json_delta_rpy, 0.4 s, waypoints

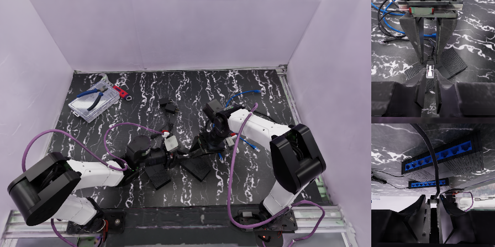R 230 -51 78, -15 41 -90, -95 -31 2, 24. L 216 -12 90, 30 -92 -25, -95 -31 2, 11. Camera -117 -14 843, 53 -1 -84, -2 -100 0

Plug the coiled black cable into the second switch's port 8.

{"right": {"position": {"x": -1.8, "y": -3.7, "z": -3.6}, "rotation": {"roll": -0.1, "pitch": 0.0, "yaw": 0.2}, "grip": 0.28}, "left": {"grip": 0.00}}
